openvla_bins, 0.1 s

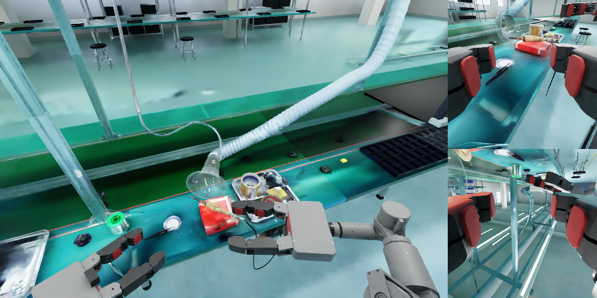R 34 246 691, -99 0 13, -10 63 -77, 106. L -249 323 709, 65 -31 70, 75 41 -51, 106. Base. Camera 789, -1 -77 -63

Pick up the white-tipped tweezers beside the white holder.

128 128 128 128 128 128 255 129 127 134 126 128 129 255 128 128 128
